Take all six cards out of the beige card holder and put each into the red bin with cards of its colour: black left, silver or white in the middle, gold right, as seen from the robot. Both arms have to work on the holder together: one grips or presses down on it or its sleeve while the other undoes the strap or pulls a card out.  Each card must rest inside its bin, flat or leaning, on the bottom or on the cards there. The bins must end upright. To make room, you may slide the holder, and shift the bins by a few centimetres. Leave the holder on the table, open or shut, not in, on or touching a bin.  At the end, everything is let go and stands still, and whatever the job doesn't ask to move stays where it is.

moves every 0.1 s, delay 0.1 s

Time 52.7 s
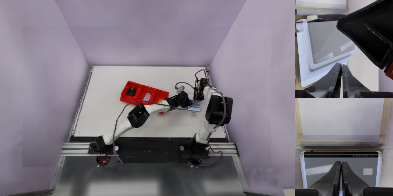C559 R597735387506592539599500485000 L587730378574548547559419492000

L495537502497500505500
L495537502497500505500
L495536502497500505500
L495531502498500504500
L497518501
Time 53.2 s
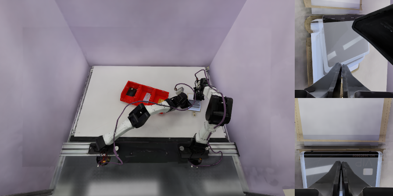C559 R597735387506592539599500485000 L587736377573551546560420493000

L496511502
L495511502499499503500
L495512502499499503500
L495511502499499503500
L495511502499499503500
L496511502499499503500
L496510502499499503500
R501502503 L495513502499499503500
R501504506 L495516501499499503500
R501506506 L495516501499499503500
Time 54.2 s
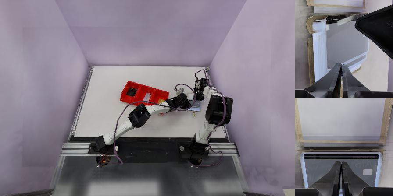C559 R597735387506592539599500485000 L587737377574550545559420492000

R501506506 L495516501499499504500
R501505504 L494516501499498504500
R501505505 L494516501499498504500
R501507505 L494516501499498504500
R501509504 L493516501499498504500
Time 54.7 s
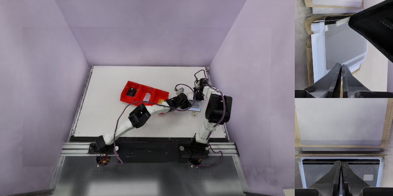C559 R597737388506593538599500485000 L588737377574549545558419492000

R501511504 L493516501499498504500
R501514504 L493516501499498505500
R501514503 L493516501499498505500
R500514501 L493516501498498505500
R500514499 L493516500498498505500
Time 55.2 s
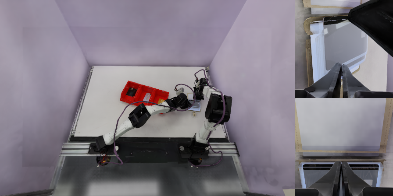C559 R597737390506591540599500485000 L588737377575549545558419491000

R500513498 L493517500498498505500
R499513497 L493517500498498505500
R499513497 L493517500498498505500
R499513497 L493517500498498505500
R499513497 L493517500498498505500
R499513497 L493517500498498505500
R499513497 L493517500498498505500
R499513496 L493517500498499505500
R499513497 L493517500498499505500
R499513496 L493517500498498505500
R499513495 L493517500498498505500
R499513495 L493517500498498505500
R499513494 L493517500498498505500
R499513493 L493517500498499505500
R499513493 L493517500498498505500
R499513493 L493517500498499505500
R499513493 L493517500498499505500
R499513493 L493517500498498505500
R499513493 L493517500498498505500
R499513493 L493517500498498505500
R499513492 L493517500498498505500
R498513491497500501500 L493517500498499505500
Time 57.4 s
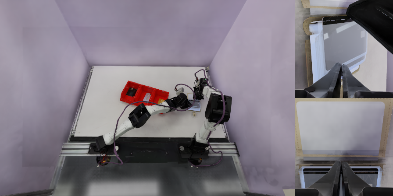C559 R598738391506590542599500485000 L588737378575549545558419491000

R498511489496500501500 L493517500498498505500
R498507488495500501500 L493516500498498505500
R498504487495500501500 L493516500498498505500
R498504487494500501500 L493516500498498505500
R498504488495500501500 L493516500498498505500
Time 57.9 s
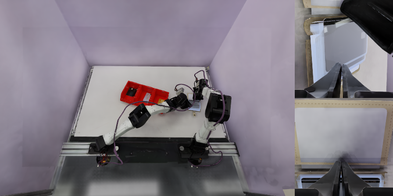C559 R598740392507590544599500485000 L588737377575549545558419491000

R498503489495500501500 L493516500498498505500
R498503489495500501500 L493516500498498505500
R498503489495500501500 L493516500498498505500
R498503488495500501500 L493516500498498505500
R498503487495500501500 L493516500498498505500
R498503486495500501500 L493516500498498505500
R498503487495500501500 L493516500498498505500
R498503487495500501500 L493516500498498505500
R498503487495500501500 L493516500498498505500
R498503487495500501500 L493516500498498505500
R498503487495500501500 L493516500498498505500
R498503487495500501500 L493516500498498505500
R498503487495500501500 L493516500498498505500
R498503487495500501500 L493516500498498505500
R499501493495500501500 L493516500498498505500
R500500499495500501500 L493516500498498505500
R500494501493500501500 L493516500498498505500
R500489502491500502500 L493516500498498505500
R500486500490500502500 L493516500498498505500
R500483499490500502500 L493516500498498505500
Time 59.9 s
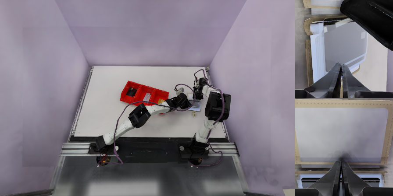C559 R598740392505593538599500485000 L588737377575549545558419491000

R499485498489500502500 L493516500498498505500
R499489497489500502500 L493516500498498505500
R499493496488500502500 L493516500498498505500
R499495495488500502500 L493516500498498505500
R500495501493500501500 L493516500498498505500
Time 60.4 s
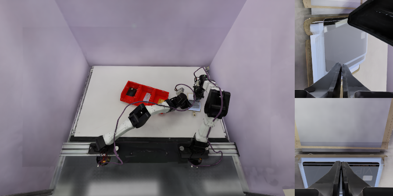C559 R597738388502598521599501484000 L588737377575549545558419491000

R501495507 L493516500498498505500
R501495507 L493516500498498505500
R501494508 L493516500498498505500
R501495508 L493516500498498505500
R501495508 L493516500498498505500
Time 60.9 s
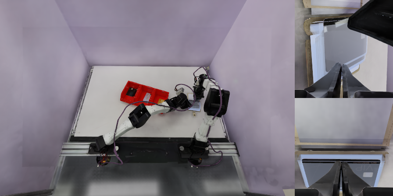C559 R597738387501599515599501484000 L588737377575549545558419491000

R502495508 L493516500498498505500
R502495510503500499500 L493516500498498505500
R503495514505500498500 L493516500498498505500
R503495515506500498500 L493516500498498505500
R503495514507500498500 L493516500498498505500
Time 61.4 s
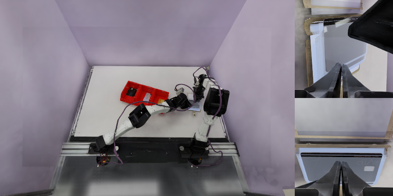C559 R596738385501599510599501485000 L588737377575548545558419491000

R503496513506500499500 L493516500498498505500
R503496511506500499500 L493516500498498505500
R502496509504500499500 L493516500498498505500
R501496506503500500500 L493516500498498505500
R501496503 L493516500498498505500
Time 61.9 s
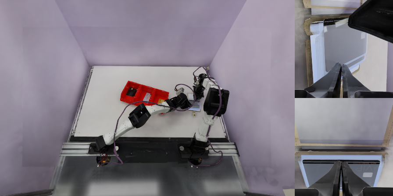C559 R597737388502599515599501485000 L588737377575548545558419491000

R500497501 L493516500498498505500
R500498499 L493516500498498505500
R500498499 L493516500498498505500
R500498499 L493516500498498505500
R500498499 L493516500498498505500
R500498499 L493516500498498505500
R500498499 L493516500498498505500
R500498499 L493517500498498505500
L493516500498498505500
R500500500 L493516500498498505500
R500502500 L493516500498498505500
R501504500 L493516500498498505500
R501506500 L493516500498498505500
R501508500 L493516500498498505500
R501510499 L493516500498498505500
R500513498 L493516500498498505500
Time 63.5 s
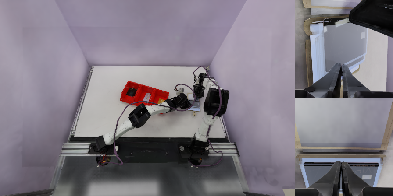C559 R597737390502599516599500485000 L588737378575548545558419491000

R500515496 L493516500498498505500
R500517495 L493516500498498505500
R500519493 L493516500498498505500
R499517493 L493516500498498505500
R499517492497500500500 L493516500498498505500
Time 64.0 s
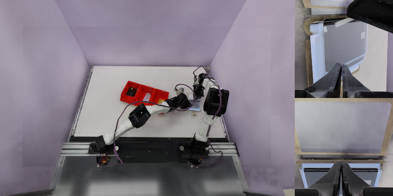C559 R598738391503598519599500485000 L588737378575548545558419491000

R499515491496500500500 L493516500498498505500
R499514490496500500500 L493516500498498505500
R498513490495500501500 L493516500498498505500
R498513490495500501500 L493516500498498505500
R498512490495500501500 L493517500498498505500
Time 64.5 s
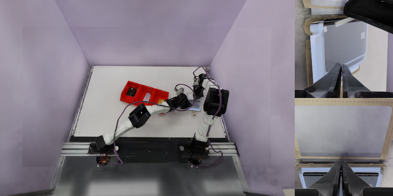C559 R598739391503598520599500485000 L588737378575548545558419491000

R498512490495500501500 L493516500498498505500
R498510490495500501500 L493516500498498505500
R498509490495500501500 L493516500498498505500
R498508490495500501500 L493516500498498505500
R499506491496500501500 L493516500498498505500
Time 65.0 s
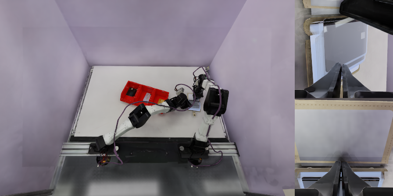C559 R598741392503598521599500485000 L588737378575548545558419491000

R499504491496500501500 L493516500498498505500
R498503491496500501500 L493516500498498505500
R499503492496500501500 L493516500498498505500
R500500497496500501500 L493516500498498505500
R501497503496500501500 L493516500498498505500
R500491503499500500500 L493516500498498505500
R500484503503500499500 L493516500498498505500
R500481501508500498500 L493516500498498505500
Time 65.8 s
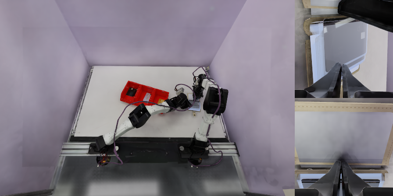C559 R598741392502598518599501485000 L588737378575548545558419491000

R500477499511500498500 L493516500498498505500
R500478497513500498500 L493516500498498505500
R499479494513500498500 L493516500498498505500
R499480495512500498500 L492517500498498506500
R500481500514500498500 L492517499498499506500
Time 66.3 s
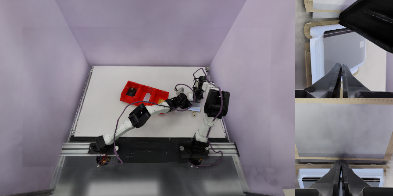C559 R597740388504597525599500485000 L588737378575548546557418491000

R501482503515500497500 L492517499498499506500
R501483504515500498500 L493517498498499506500
R500483504512500498500 L493517498498499506500
R501484504508500499500 L493517498498499506500
R500484504505500499500 L493517498498499506500
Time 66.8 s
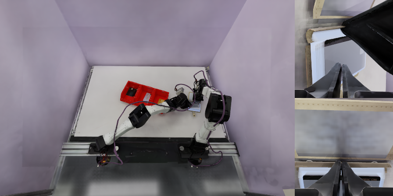C559 R597739387506593536599500485000 L588737378575548546557419491000

R500484504504500500500 L493517498498499506500
R500485504504500500500 L493517498498499506500
R501485504504500500500 L492516498498499506500
R501485504504500500500 L492517498498499506500
R501487504504500500500 L493517498498499506500
R501491506504500499500 L493517498498499506500
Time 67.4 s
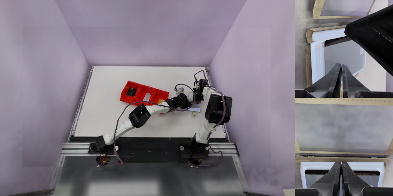C559 R596737385505593536599500485000 L588737378575548546557419491000

R502495511505500499500 L493517498498499506500
R504494517507500498500 L493517498498499506500
R504494517508500498500 L493516498498499506500
R503494517508500498500 L493517498498499506500
R503495516507500498500 L493517498498499506500
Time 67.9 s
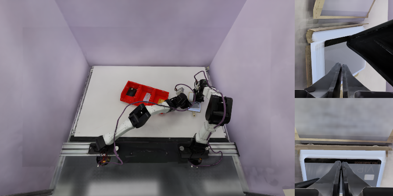C559 R596737383505594534599501485000 L588737378575548546557419491000

R503496513505500499500 L493516498498499506500
R502497508503500499500 L493516498498499506500
R501497505 L493517498498499506500
R501498503 L493516498498499506500
R501498502 L493516498498499506500
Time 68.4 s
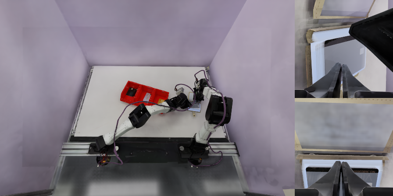C559 R596736387506592538599500485000 L588737378575548546557419491000

R501498502 L493516498498499506500
R500498502 L493517498498499506500
L493517498498499506500
L493517498498499506500
R500502498 L493517498498499506500
R500502498 L493516498498499506500
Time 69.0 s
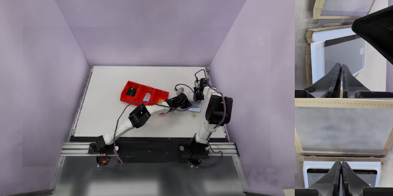C559 R597735388506592539599500485000 L588737378575548546557419491000

R500502498 L493517498498499506500
R500495501 L494504498498499506500
R501488505 L496491499498499506500
R503486512501500500500 L498478499498499506500
R504489516502500500500 L501465500498500504500
R504498518501500500500 L502467498
R504506519501500500500 L505467497
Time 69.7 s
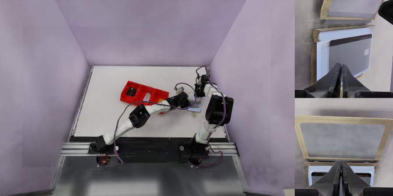C559 R598729393507589544599500485000 L586737379570555546564423495000

R503515517501500500500 L508467496502502495500
R502520513501500500500 L508466496502502495500
R502523512503500500500 L507469491502502495500
R502525512504500499500 L505472486502502494500
R502527509 L503475482502502494500
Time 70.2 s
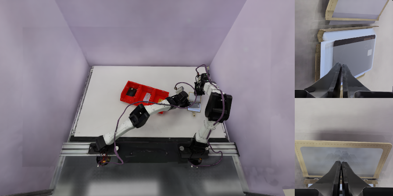C559 R599731399507588547599500485000 L585737379568557546566425496000

R501530505 L500478478502502495500
R501531502 L502478483502501495500
R500531501 L506477485501502495500
R499526499 L509477486501502496500
R499521497 L509478485500503496500
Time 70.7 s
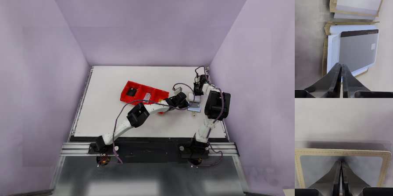C559 R600737403508587549599500485000 L583737378568555548565424496000

R499506495497500501500 L509478484500503496500
R499492493496500501500 L510478484500503496500
R498484487494500501500 L509478485500503496500
R497477483492500501500 L509479487500503496500
R496479475491500502500 L507479493500502496500
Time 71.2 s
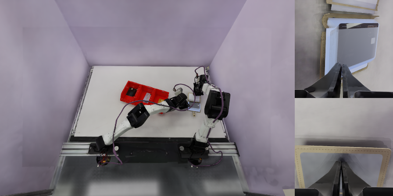C559 R599737402507588547599500485000 L583737375568556547565425495000

R495481471492500502500 L505478502501501495500
R495484470493500501500 L503477509502499494500
R495490472495500501500 L504476509502499493500
R495498473496500501500 L504480508502499494500
R495503473496500501500 L503487507502499495500
